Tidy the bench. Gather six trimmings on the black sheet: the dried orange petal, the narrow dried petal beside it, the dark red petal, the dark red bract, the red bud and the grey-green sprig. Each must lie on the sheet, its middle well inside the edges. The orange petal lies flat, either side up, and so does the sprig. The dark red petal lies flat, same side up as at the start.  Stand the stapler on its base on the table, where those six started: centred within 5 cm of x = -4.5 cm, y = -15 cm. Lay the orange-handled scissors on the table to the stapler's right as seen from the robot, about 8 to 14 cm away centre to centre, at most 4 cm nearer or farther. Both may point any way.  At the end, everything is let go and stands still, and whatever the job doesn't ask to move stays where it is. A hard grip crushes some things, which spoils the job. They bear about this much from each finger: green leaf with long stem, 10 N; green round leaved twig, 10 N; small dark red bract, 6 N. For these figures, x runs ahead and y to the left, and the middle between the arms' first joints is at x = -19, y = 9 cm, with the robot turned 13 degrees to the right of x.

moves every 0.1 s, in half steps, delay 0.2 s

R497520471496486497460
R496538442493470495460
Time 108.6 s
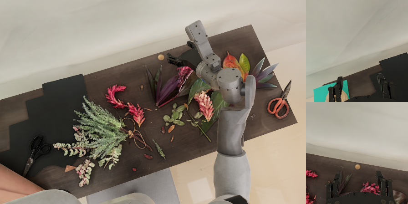C574 R520694350457558569584499554072e555684230 L361694304494556583600503505072e394684182

R504550434490454490460
R505548438488442486475
R509548441489438484487
R505546440489438484500
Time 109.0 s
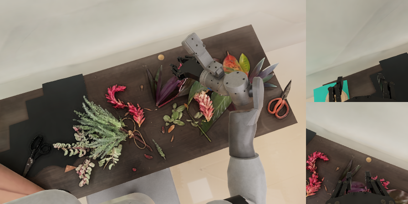C574 R518700339442563552566499575024e565679229 L361694304494556583600503505072e394684182

R504546442491438482500e585422550
R502542443495436481500e577418558
R509548441496436477500
R502544441497436481500
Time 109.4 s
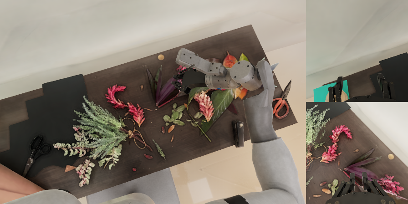C574 R518709326433572517524499597016e581667237 L361694304494556583600503505072e394684182

R502542445501436482500e520450558
R502542445503438482500e521438563
R506544446505438481500
R504544446507436483500
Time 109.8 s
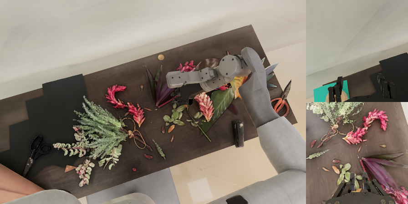C574 R518718313443581487475499597016e587656249 L361694304494556583600503505072e394684182

R499542447509436485500e495470550
R501542447511436484500e490476545
R499542447513434486500
R497542449512434490500
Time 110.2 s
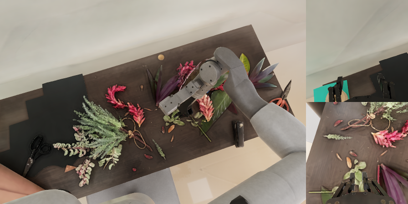C574 R518728301464588469434499575016e587650259 L361694304494556583600503505072e394684182

R492550442511442494500
R491556435511450494500
R492552440505472497500e497498506
R491544448498492502500e503490507
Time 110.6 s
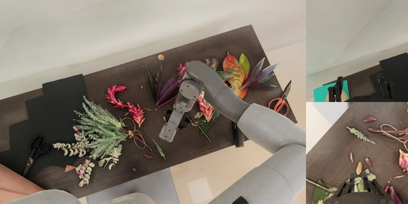C574 R519738291487594468408500538016e584650263 L361694304494556583600503505072e394684182

R506524479
R503506492
hold
hold
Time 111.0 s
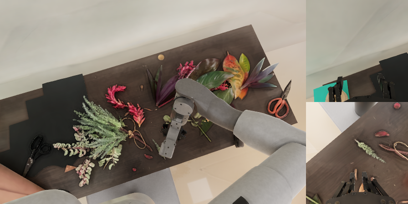C574 R517745282489594467405500531016e584650264 L361694304494556583600503505072e394684182

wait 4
R502504500
R502510500
R504514501
R502514498e498492512
R500512498e498488514
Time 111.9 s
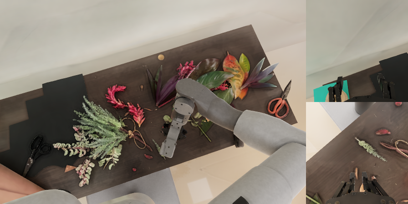C574 R518747283489594468405500531016e584650264 L361694304494556583600503505072e394684182

R506510503
R506512503
R504514501502500498500
R500514498
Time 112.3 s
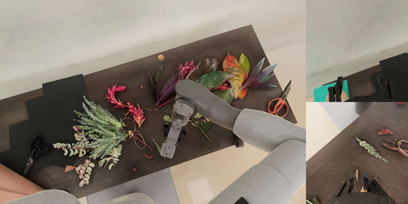C574 R518749283489594467405500531016e584649265 L361694304494556583600503505072e394684182

R499512496e496494509
R500508498e498490512
R504508503
R504512503
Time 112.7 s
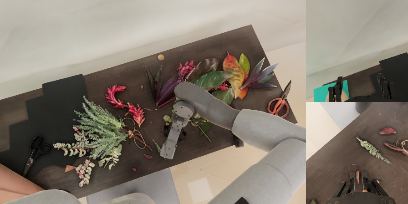C574 R519752282490594468405500531016e583649266 L361694304494556583600503505072e394684182

R500510500
R498508498
R498508498
R499508496
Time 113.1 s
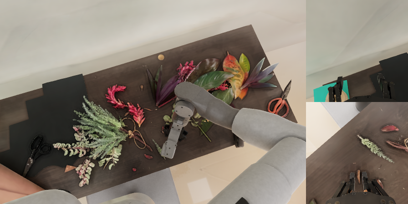C574 R519753283490594469405500531016e583649267 L361694304494556583600503505072e394684182

R499508496e496496509
R498510498e496494511
R500500500
hold
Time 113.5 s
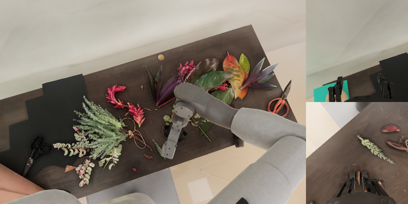C574 R519754283490594468405500531015e582649268 L361694304494556583600503505072e394684182

R500500500
hold
hold
R502502498498500500485
R502506498498502502485
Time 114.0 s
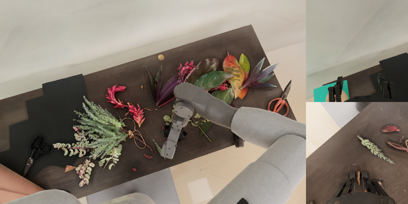C574 R519754283490594468405500531015e582648268 L361694304494556583600503505072e394684182

R500506500500502502495
R500504500
R498496500
R498488500
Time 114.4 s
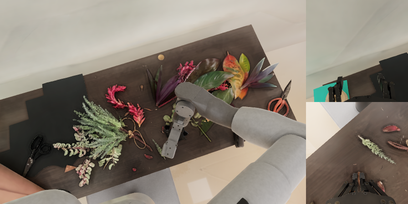C574 R519754283489594468405500531005e582648268 L361694304494556583600503505072e394684182

R487470502
R476456508
R480470509
R493490507e496492509
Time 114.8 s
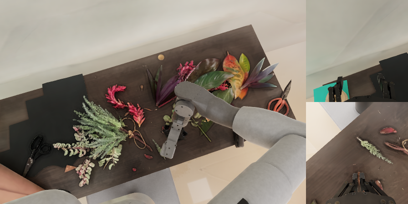C574 R518751283489594467405500532005e583647268 L361694304494556583600503505072e394684182

hold
hold
hold
hold
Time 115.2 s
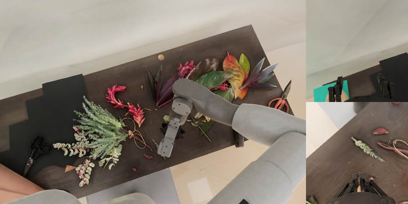C574 R516748284489594468405500532005e583646270 L361694304494556583600503505072e394684182

R482468501
R461436501
R432410508500510502496
R419402510498520502496
R400406513497528504496
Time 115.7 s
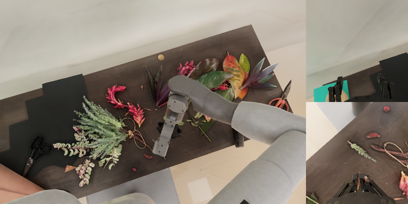C574 R511740283489594467406501534005e582645271 L361694304494556583600503505072e394684182

R388416512497534506496e466490543
R378432511497534506496e452494550
R378444513499532504496
R369460507499534506496
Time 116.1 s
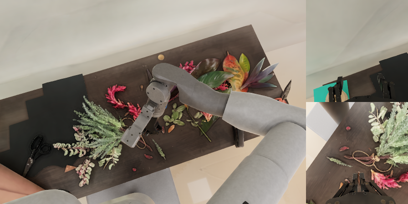C574 R491722285479592467417501556005e576644277 L361694304494556583600503505072e394684182

R364470508497534506497
R365478506495534505497e413518541
R362482508497534506497e410514537
R368492511499534504497
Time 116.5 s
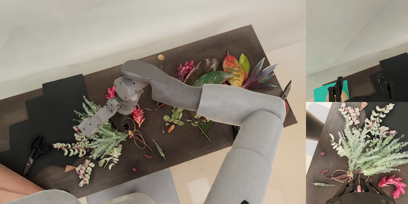C574 R464714287469591472435501576005e562649285 L361694304494556583600503505072e394684182

R365498506499534506497
R369520503497536508497
R372540499495536507497
R389570496495536505497
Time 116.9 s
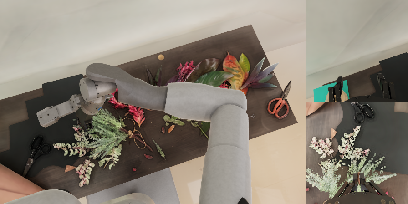C574 R437713290459589482458499591005e543656288 L361694304494556583600503505072e394684182

R401588497497536506497
R424610493495532505497
R437618491495530505497
R455610490496520501497
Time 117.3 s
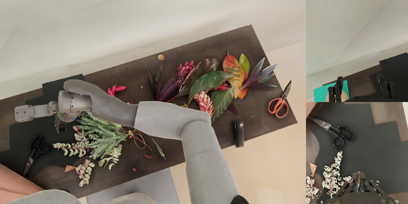C574 R414728292451587494484498599005e525669279 L361694304494556583600503505072e394684182

R462596487496508499497
R474566497
R484544497
R490520500500500500519
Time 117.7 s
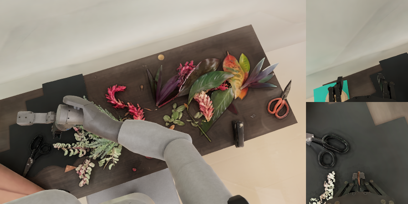C574 R405749291449586498496500600005e514676268 L361694304494556583600503505072e394684182

R494506499500500500519
R496498499500498500514
hold
hold
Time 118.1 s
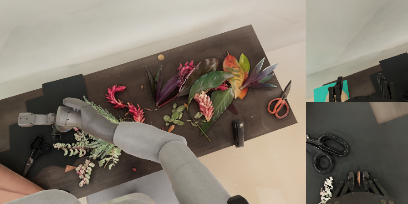C574 R404753291449586498497501600021e510676266 L361694304494556583600503505072e394684182

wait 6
R509474496
R518446491
R528414489
R537392484500500498500
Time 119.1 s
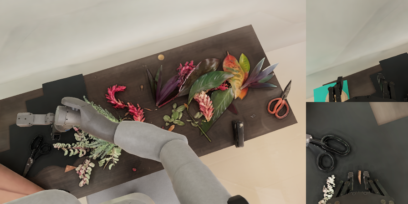C574 R404749290450586497496501600022e512676267 L361694304494556583600503505072e394684182

R544380481500498498500
R546374480502496498500
R565386477503496496500
R580396476506498491500e573348637
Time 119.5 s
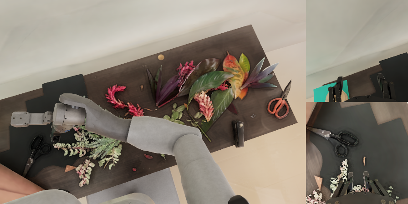C574 R413728286451587496495502600022e522673273 L361694304494556583600503505072e394684182

R622410463507498485500e592338622
R661412450505498483500e615342596
R692438437505498481500e638370559
R706460427505498481500e650402523
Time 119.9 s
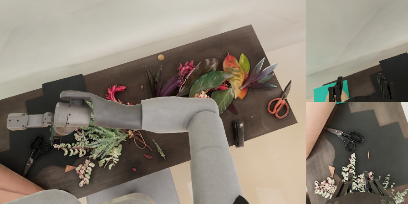C574 R420712280450587495492502600022e533660287 L361694304494556583600503505072e394684182

R692500425505496483500e644434489
R641530438504494491500
R611560449499496494500
R603582449497496491500
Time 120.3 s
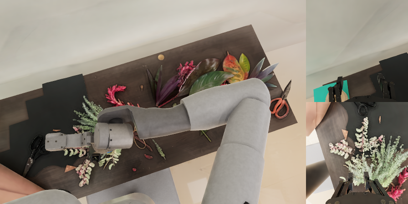C574 R454708268459591497491499600022e557644291 L361694304494556583600503505072e394684182

R587602455498498489500e545490476
R574612458497498491500e526500482
R564616471499498492500
R558616472497500493500
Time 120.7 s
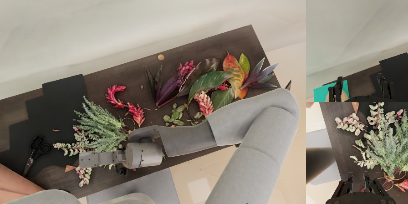C574 R472725260463593497488499599022e570642284 L361694304494556583600503505072e394684182

R543592477
R532570481
R516536491
R507512493
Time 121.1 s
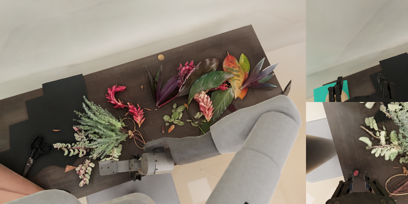C574 R481746256465594496488499599022e571645282 L361694304494556583600503505072e394684182

hold
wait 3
R500508502500494498500
R498516502498488498500
R499522504500492498500
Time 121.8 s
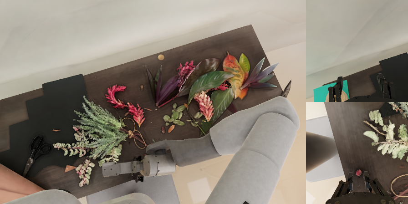C574 R482749254466594495487500599022e571646281 L361694304494556583600503505072e394684182

R499522504
R500516498
R501510496
R502506498
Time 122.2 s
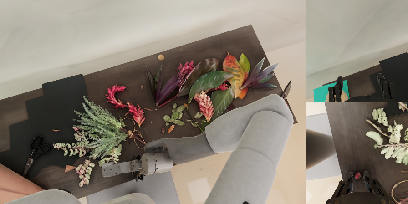C574 R482753255467594494482500598022e568647283 L361694304494556583600503505072e394684182

hold
R502504498500500500486
R500506498500500500486
R500504498498500500492
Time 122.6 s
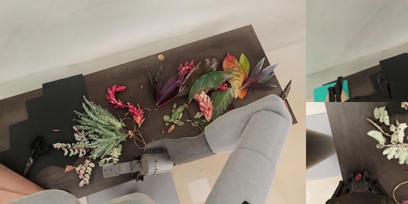C574 R482754255467594494482500598020e568648283 L361694304494556583600503505072e394684182

hold
R502494500
R500486502
R490468510
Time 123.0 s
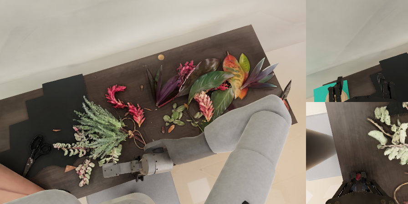C574 R482754255467594494482500598011e567648283 L361694304494556583600503505072e394684182

R481454517
R485468516
R495488507
hold
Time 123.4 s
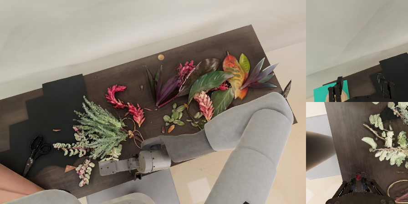C574 R480748256467594493482501598011e568646284 L361694304494556583600503505072e394684182

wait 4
R486464508
R473428515
R452396528503500507500
R445382533503502509500
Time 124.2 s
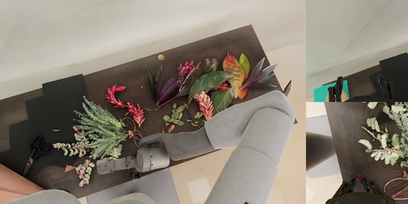C574 R479743257468595493483502598011e568644285 L361694304494556583600503505072e394684182

R431382543502504511500
R422388551502506511500
R404408560502506511500
R390424568502504511500
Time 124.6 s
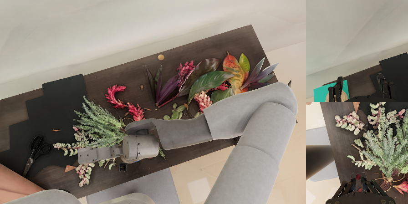C574 R468721263464593493485502599011e566639288 L361694304494556583600503505072e394684182

R383458573502504511500
R377484575502506511500e404482540
R384524571501506508500e403488531
R392550570503506507500
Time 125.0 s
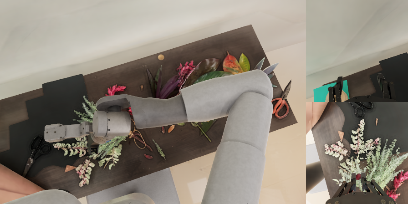C574 R446708276457590494489501599011e552638295 L361694304494556583600503505072e394684182

R413584556501506504500
R422602547499506506500
R441622534499506506500
R450630530499506506500
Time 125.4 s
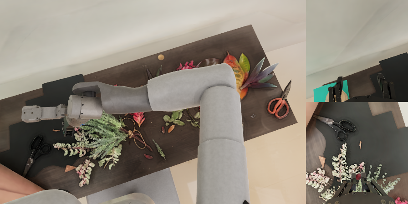C574 R424720290451587497493499600011e534640298 L361694304494556583600503505072e394684182

R466622518
R473606517e446558462
R479574513e459546466
R483550503
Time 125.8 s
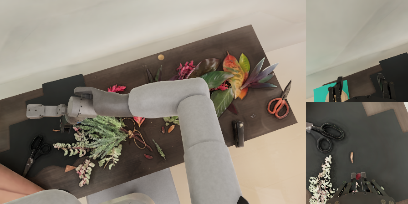C574 R414743296448586498495499600011e521650293 L361694304494556583600503505072e394684182

R489522502500502500512
R498508498500500500512
R500502498500500500508
hold
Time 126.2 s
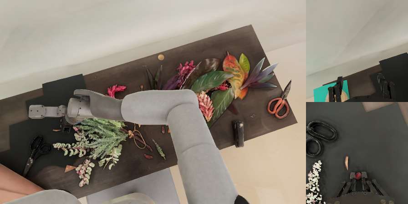C574 R412752297448586498496500600017e516656289 L361694304494556583600503505072e394684182

hold
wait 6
R511474498
R521446494
R531408495502480502500
